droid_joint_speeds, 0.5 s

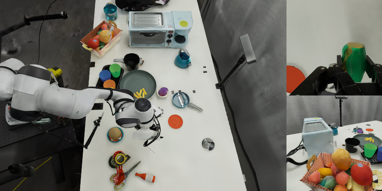R joints -60 51 33 -87 -36 135 -77, 606 -402 90, 8 -7 -99, -90 43 -10, 42. Camera 447 -711 1207, 17 42 -89, 93 -36 1

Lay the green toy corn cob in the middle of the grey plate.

[0.15, -0.10, 0.01, -0.16, -0.01, 0.03, 0.23, 0.98]
